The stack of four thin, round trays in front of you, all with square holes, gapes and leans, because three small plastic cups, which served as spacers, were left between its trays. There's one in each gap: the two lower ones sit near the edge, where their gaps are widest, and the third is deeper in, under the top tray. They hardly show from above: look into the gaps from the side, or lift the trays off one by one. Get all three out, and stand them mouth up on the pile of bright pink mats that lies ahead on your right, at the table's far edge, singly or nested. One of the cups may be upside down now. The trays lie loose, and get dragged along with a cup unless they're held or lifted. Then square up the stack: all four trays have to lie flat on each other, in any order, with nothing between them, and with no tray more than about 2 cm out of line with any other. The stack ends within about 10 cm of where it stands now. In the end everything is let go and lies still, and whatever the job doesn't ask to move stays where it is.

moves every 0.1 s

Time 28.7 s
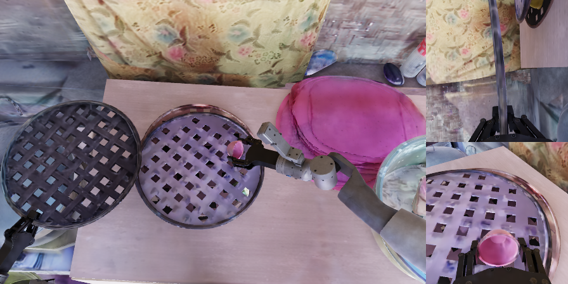C564 R515712347421542544549501587058e616661258 L393697299539501592500600499012e417704177

R547482516491510491500 L525503507499507500490e491490496
R560490521489513489500 L539505511499510500490e487488496
R562495523488514488500 L546507513498512500490
R564499523487514487500 L551507514497513500490
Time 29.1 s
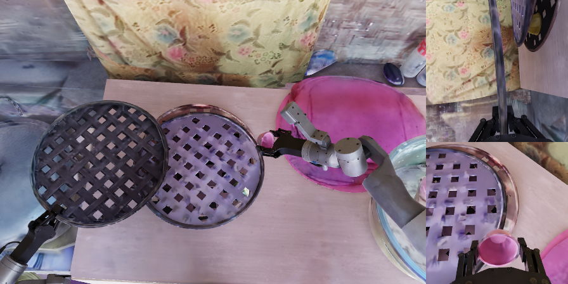C564 R540710354439565546565507576058e619653255 L409699304552503585500600497012e412700177

R564500522487514487500 L551506514498513500490
R564501523487515487500 L551505514498514500490
R563501523486514487500 L551505515498514500490e473492513
R563501523487514487500 L551504515498513500490e470490516
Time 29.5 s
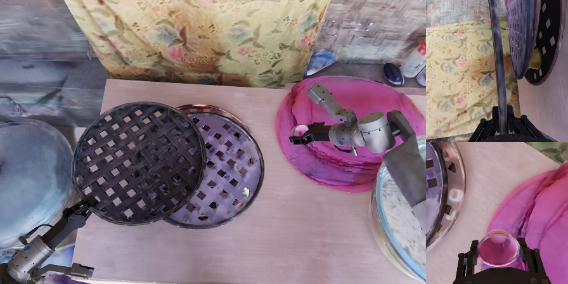C564 R567712361462583540580508559058e616648259 L429701309567505574499600494012e405699182

R563500523487515487500 L552506513498514500490
R561503521487514487500 L551506513498513500490
R558504521488513488500 L549506514498513500490
R549510517491510490500 L543507512499511500490e478499529
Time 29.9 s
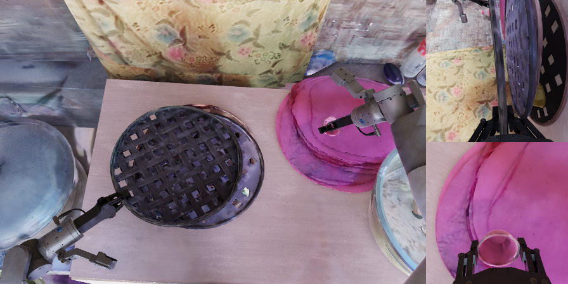C564 R588714367481594529590505544058e607643269 L447704313578508562497600491012e396699191

R541514514493508492500 L536509510499509500490e482499527
R526520508496505495500 L524512506498505501490
R516522505498503497500 L514513504499503501490
R508522502 L508514503
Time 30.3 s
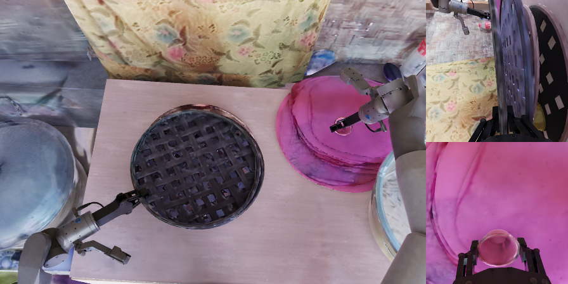C564 R601722371490597524593500537058e598646277 L458709316583510555495599490012e392699199

R505521502 L506512502
R503513500 L503506501e499500501
R500505500 Le497497501
hold
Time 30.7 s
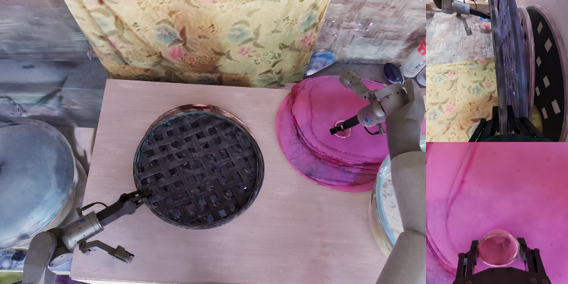C564 R602726372491597524593500537058e597648278 L459711316583509555496599490012e393700200

L500502500
hold
hold
hold
hold
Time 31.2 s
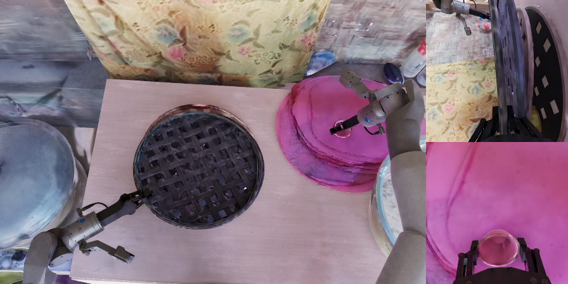C564 R602726372491597524593500537058e597648278 L459711316583509555495599490012e391699200

R499500499500499501515 L501500501494500509516
R500500499500500500515 L502500502488501517516
R502486498500500500511 L504498501484503525513
R502472497 L504499500481503529500
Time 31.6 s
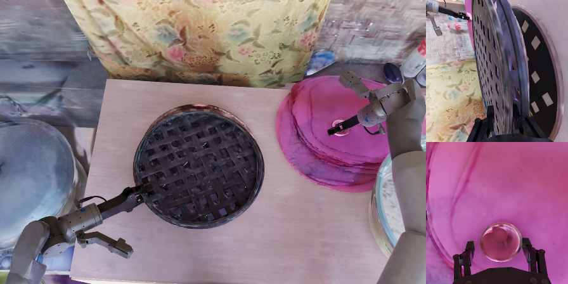C564 R601723371489597523593502537071e598646276 L460711317577540550471591471026e382688206

R495457487503497501500 L496497493489503519500
R485451475504494503500 L487496488498502507500
R466461462507489508500 L480500485502499498500
R454477455509486510500 L480501483504498495500
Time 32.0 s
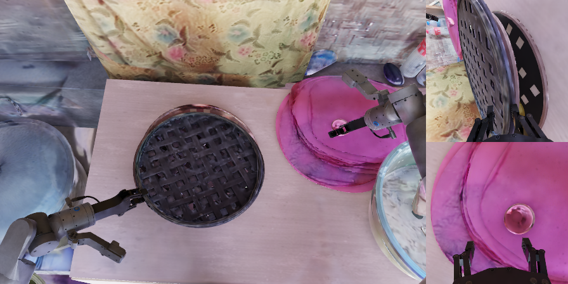C564 R592709360481594528588504547071e611639262 L455710312574548547463588469026e382686204

R449487448509485510500 L490507481509496487514
R448486449510485510500e531503451 L499512481514495481514
R449486449509485510500e524504454 L504515482512495480509
R452488448509485509500 L503512486510495482500
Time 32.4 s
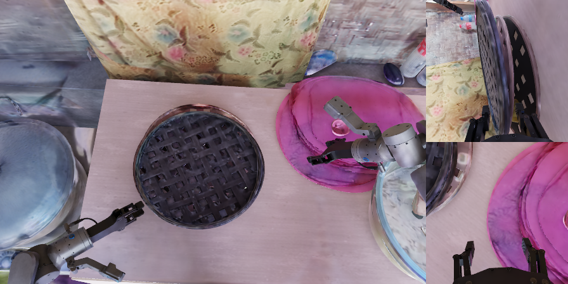C564 R571705340462586534576508565071e623641243 L454714305580521557486598485040e400700187

R450488449509485510500 L501506494506497490500
R449487449509485510500 L500503499501498497500e499495496
R453488451509486509500 Le483485498
R455489453508486509500 L501503497
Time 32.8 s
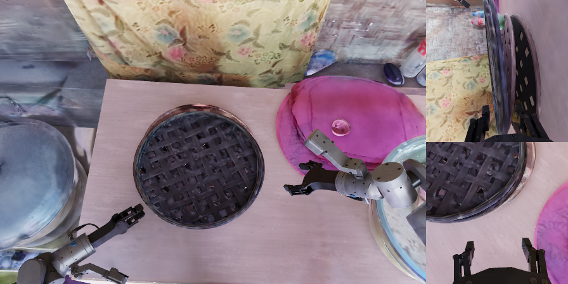C564 R550700320444575534559509580071e628647229 L454714304579514559492599487040e404702184

R466492464506489507500 L501503499
R475494474505492505500 L500501500
R488497487503496502500 L500500500e489490500
R497499496 Le489490500
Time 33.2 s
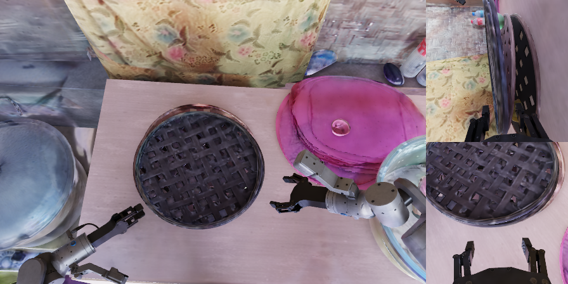C564 R541698311436570532551508586071e629649224 L454714304579514559492599487040e403700184

L501502498
hold
hold
hold
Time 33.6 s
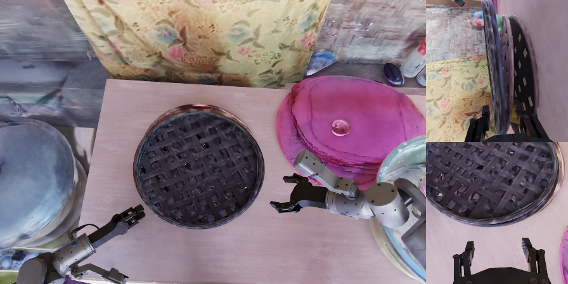C564 R542699311436570532551507586071e629649224 L454715304579515559491599487040e402699184

hold
hold
hold
hold
L507500505501500499500
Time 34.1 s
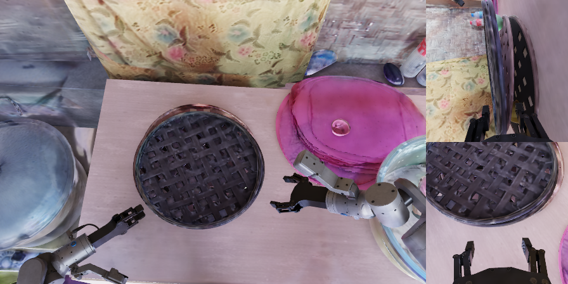C564 R542698311436570532551507586071e629649223 L454715304579515559491599487040e402699185

L514500510
L518499514503500497500
L519499514504500496500e499510514
L516499514504500495500e499509513
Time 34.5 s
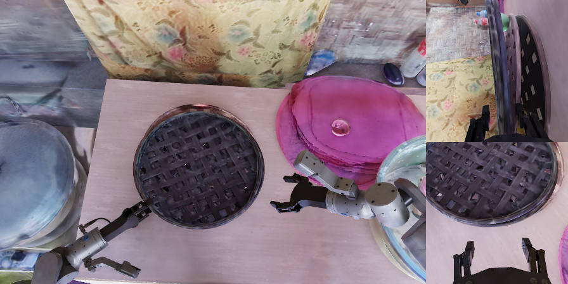C564 R542698311437570532551507586071e629649223 L460715309579510560495599490040e402703188

L514501511503500496500
L507500508502500498461
L502500503500500499461
L500500501500500500474
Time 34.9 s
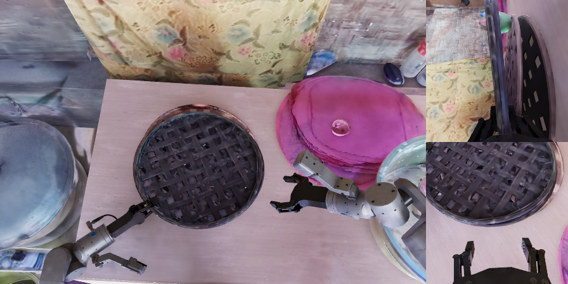C564 R542698311437570532551507586071e629649223 L464716311580507560497600492017e403705191

L500498501500500499484
L500498501500500499484
L500498501500500499484
L500498501
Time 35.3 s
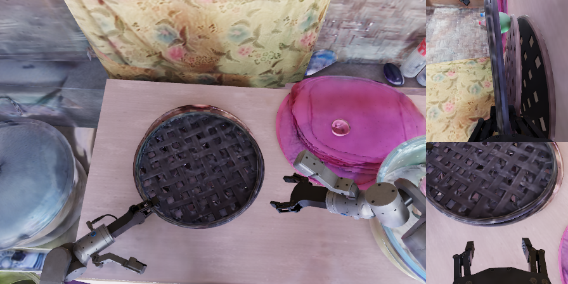C564 R542698311437570532551507586071e629649223 L464716311580506560498600492017e403705191

L500498501
hold
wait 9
L499491500503499498490
L499482500505499495490
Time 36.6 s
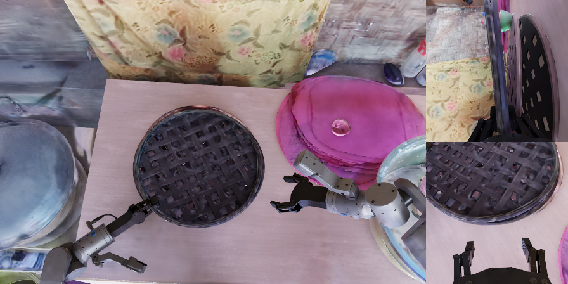C564 R542698311437570532551507586071e629649224 L464713311580503560500600494017e403706191

R491507503 L486477504506497495490
R483514506 L473479508505494496490
R471524506 L461488513504491499490e494493497
R465530509 L457498513502490502490e492492497
